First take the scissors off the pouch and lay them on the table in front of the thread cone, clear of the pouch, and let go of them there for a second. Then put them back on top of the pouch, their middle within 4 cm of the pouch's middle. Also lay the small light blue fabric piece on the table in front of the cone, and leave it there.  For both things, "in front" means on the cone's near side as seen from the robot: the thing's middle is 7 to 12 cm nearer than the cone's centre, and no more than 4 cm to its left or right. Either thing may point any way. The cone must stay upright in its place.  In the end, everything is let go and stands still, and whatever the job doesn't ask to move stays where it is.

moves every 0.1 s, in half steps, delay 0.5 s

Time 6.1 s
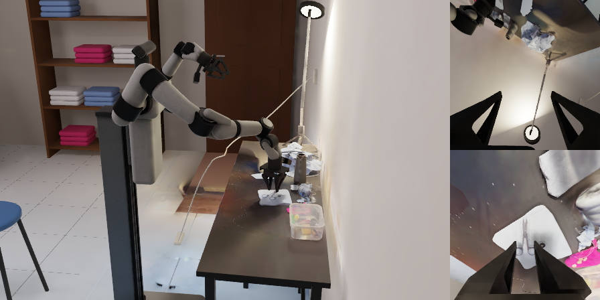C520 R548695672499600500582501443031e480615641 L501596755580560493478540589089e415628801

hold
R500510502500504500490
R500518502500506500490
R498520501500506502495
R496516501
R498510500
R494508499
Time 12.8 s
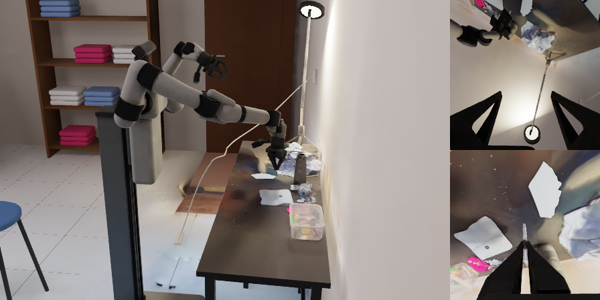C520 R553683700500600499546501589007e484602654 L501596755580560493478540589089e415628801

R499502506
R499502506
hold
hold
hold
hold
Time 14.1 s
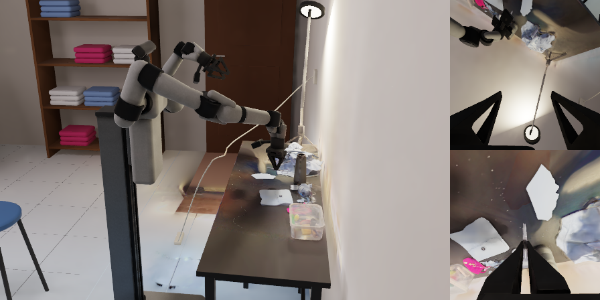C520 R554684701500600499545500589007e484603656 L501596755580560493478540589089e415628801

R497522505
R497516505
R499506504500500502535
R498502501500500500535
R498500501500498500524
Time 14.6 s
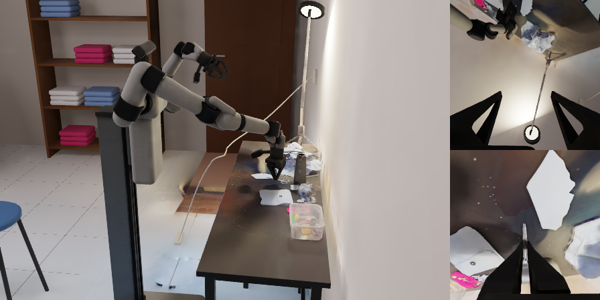C520 R553696701500600499545501589007e484609660 L501596755580560493478540589089e415628801

R500500500500498500505
R504498499
R500498500
hold
R498486500
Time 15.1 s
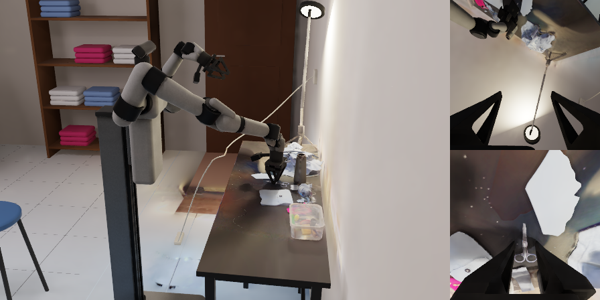C520 R553699702499600499545501590039e484610662 L501596755580560493478540589089e415628801

R498472500
R505446497
R512430486
R510452486
R509480488
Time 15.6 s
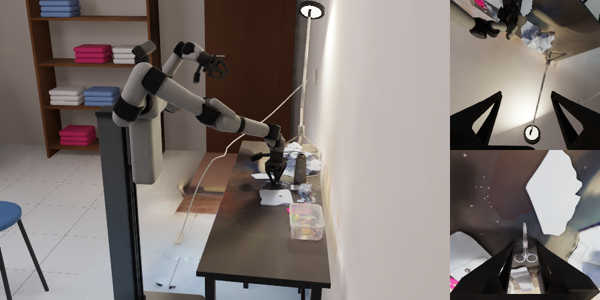C520 R553699702499600500544501590041e484610661 L501596755580560493478540589089e415628801

R502500490
R502504490
R502502490
R501502494
R501502494
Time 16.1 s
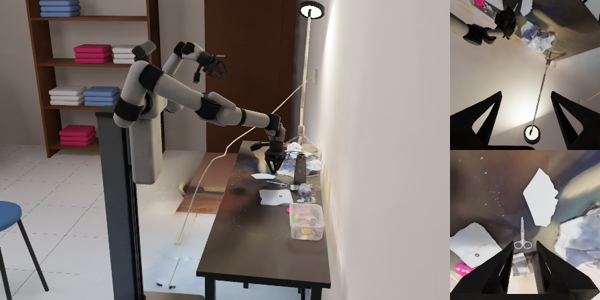C520 R553688704500600501543499590041e484605657 L501596755580560493478540589089e415628801

R501502496
hold
hold
hold
R500514500
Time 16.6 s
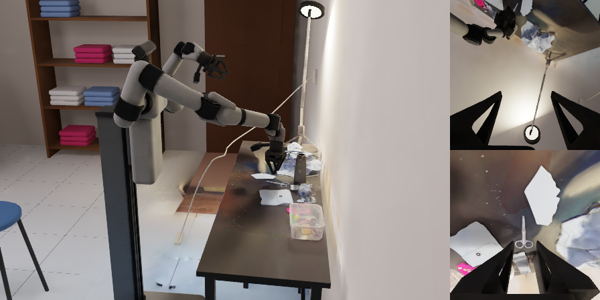C520 R553688703500600500544500590041e484605657 L501596755580560493478540589089e415628801

R500526500
R500532500
R500524508
R499516512502494500500
R497512512
R497510512
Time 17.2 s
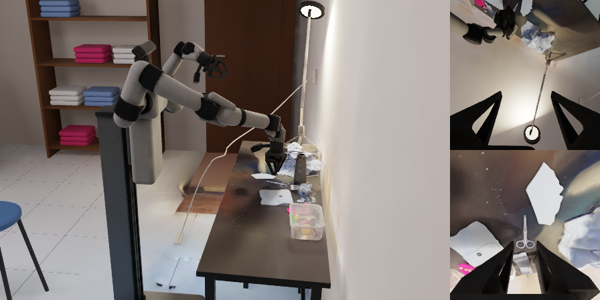C520 R553689701500600499545501590041e484605657 L501596755580560493478540589089e415628801

R498510510
R498510508
R498510508
R498508510
R498504510
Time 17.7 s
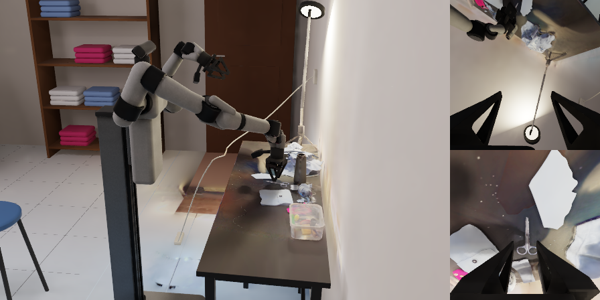C520 R553695701500600498544502590041e484608660 L501596755580560493478540589089e415628801

R498500510
R498498508
R498498508
R499498506
R499498504
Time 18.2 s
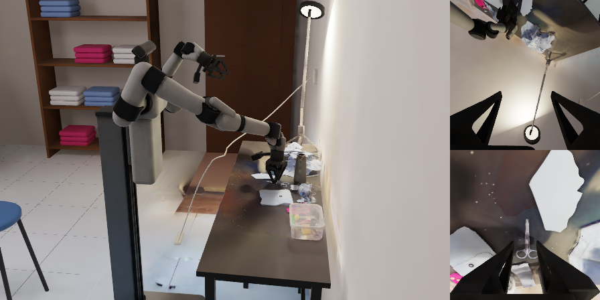C520 R553697701500600498544502590041e484609662 L501596755580560493478540589089e415628801

R499498504
hold
hold
R500504502502500500491
R499510504500498500491
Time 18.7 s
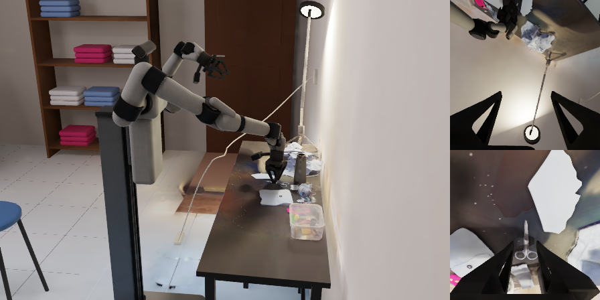C520 R553697701500600499544501590041e484610662 L501596755580560493478540589089e415628801

R500512502500500500495
R498512501
R498508500
R500504500
R500504500500500500474
R498502500500500500474
R498502500502500500487
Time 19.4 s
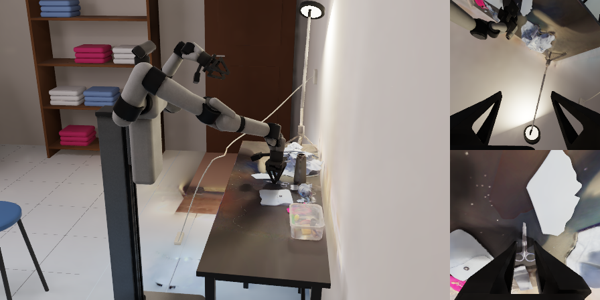C520 R553699702500600499543501590031e485610663 L501596755580560493478540589089e415628801

hold
R501502494
R501502496
R501488496
R499474498
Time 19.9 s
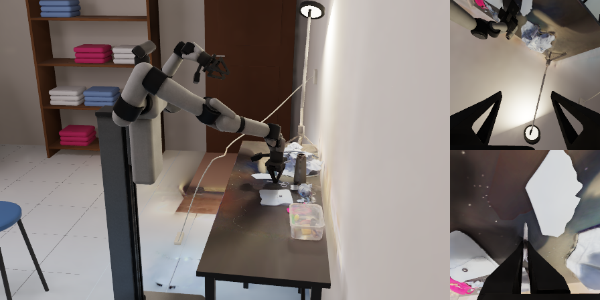C520 R553699703500600499543501590007e485610663 L501596755580560493478540589089e415628801

R501438496
R509406496
R514428493
R513470491
R502500490
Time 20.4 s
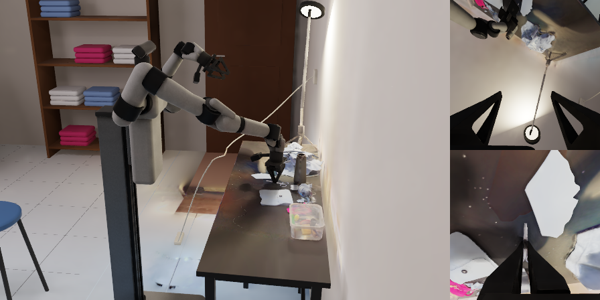C520 R552699703499600501542500591007e484610662 L501596755580560493478540589089e415628801

R501502494
R501502494
R501502496
hold
hold
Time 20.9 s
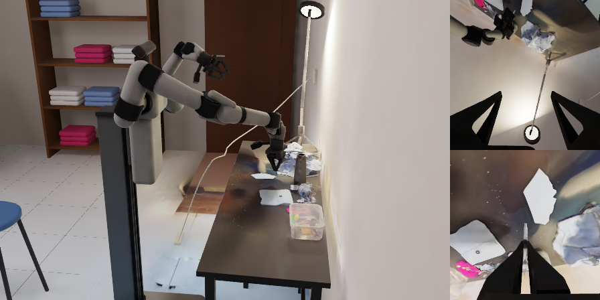C520 R553686704500600502542499591007e484603657 L501596755580560493478540589089e415628801

hold
hold
R493500469498504500500
R486498439498508500500
R492494447500508500500
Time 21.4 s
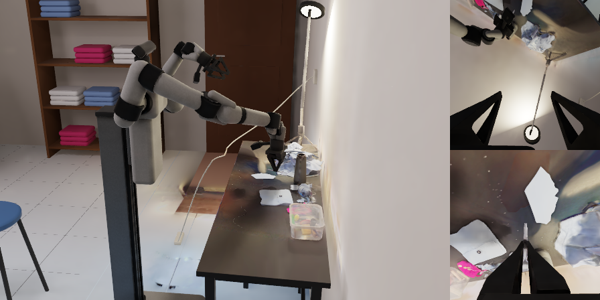C520 R553686703500600501542499591007e484603656 L501596755580560493478540589089e415628801

R504488450500522498500
R496488458502534499500
R487490452502538499500
R493490437501540496500
R493490437500540498500
R491488442502540499500
R494488449502536499500
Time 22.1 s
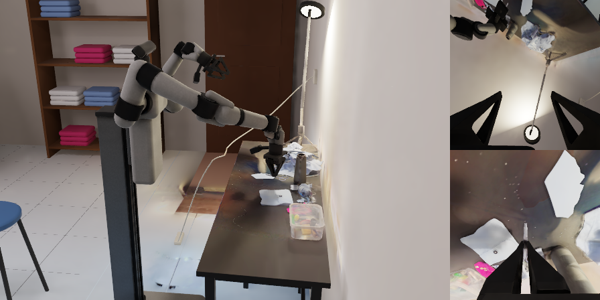C520 R550687692498600498553502585007e482601647 L501596755580560493478540589089e415628801

R494490455501530496500
R496492466501524496500
R497492485502512499500
R501490488502510499500
R499490487502512499500
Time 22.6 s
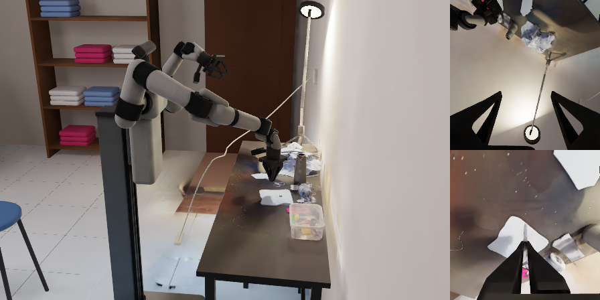C520 R546687677498600499579502561007e477597635 L501596755580560493478540589089e415628801

R499490485500512498500
R501494488500510498500
R501494494500508498500
R501492496502506499500
R499492496502506499500
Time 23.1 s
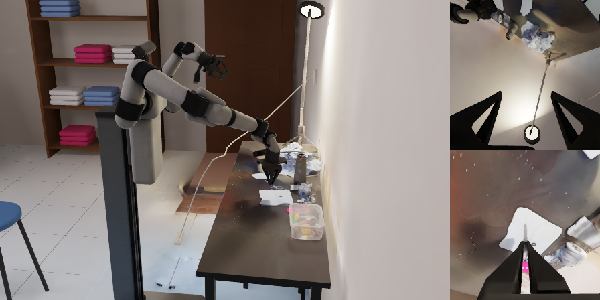C520 R545687670498600499588502547007e475596630 L501596755580560493478540589089e415628801

R500492492501508496500
R501492494501506496500
R502492500
R503492503
R505492505
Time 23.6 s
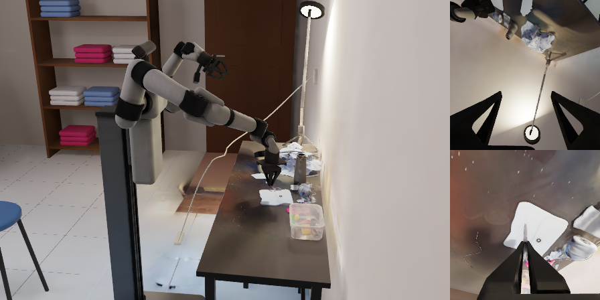C520 R544687667498600499592503540007e474595629 L501596755580560493478540589089e415628801

R505492505
R503494503
R501496504
hold
hold
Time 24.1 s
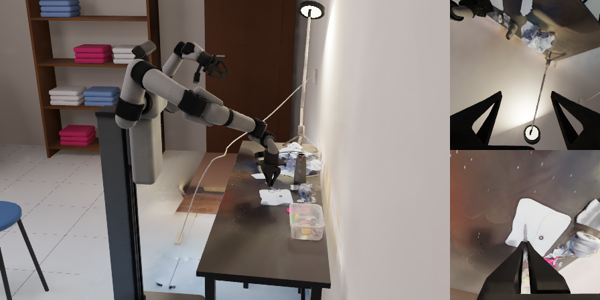C520 R544687665498600499593502537007e473594627 L501596755580560493478540589089e415628801

hold
hold
R502524499
R502548499
R500558500
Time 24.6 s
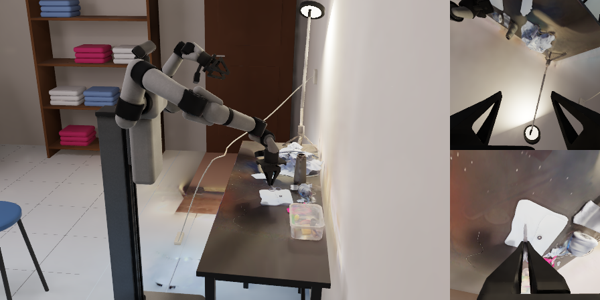C520 R544686666499600500593501537007e473594628 L501596755580560493478540589089e415628801

R494556507
R498536510
R498526508
R498514508501498502519
R498508508502498500519
R498504508502496500513
R497504505
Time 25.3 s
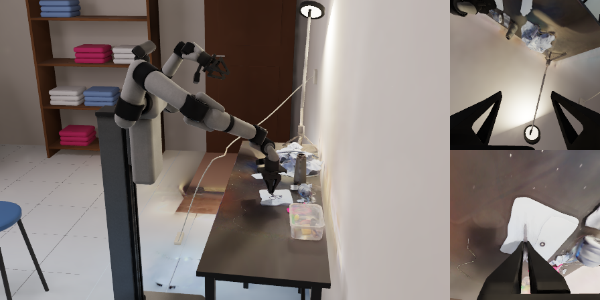C520 R545694665500600499594501535007e474599629 L501596755580560493478540589089e415628801

R497506503
R497506505
R497504505
R499488504
R500472502
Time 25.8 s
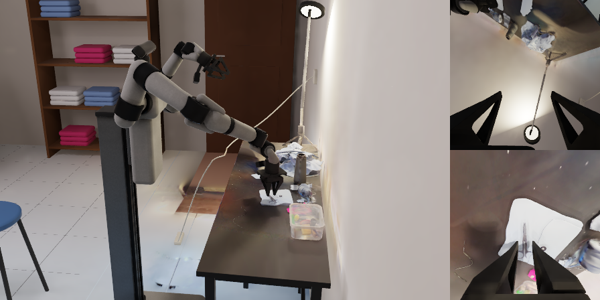C520 R545696665500600499593501536025e475601629 L501596755580560493478540589089e415628801

R501434502500500500540
R503400495498502500540
R508426492499502498540
R509468490499504498522
R496502491500502502510
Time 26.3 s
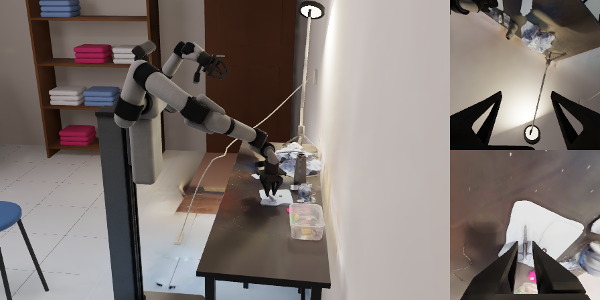C520 R544696666499600500593501537025e475600629 L501596755580560493478540589089e415628801

R494506492
R494506492
R494504492
R496504493
R497502495
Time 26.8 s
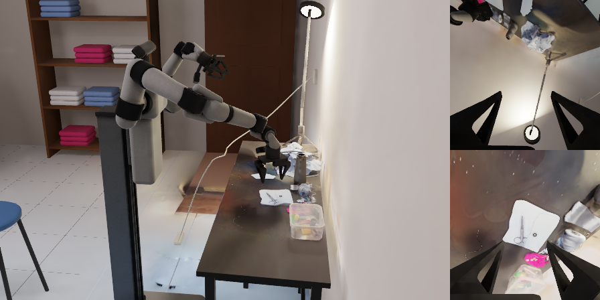C520 R546682667501600501592499538079e473593627 L501596755580560493478540589089e415628801

hold
hold
R502500507500498500500e503502505
R506500526500488500500e508508510
R513498555502474499500e516516520
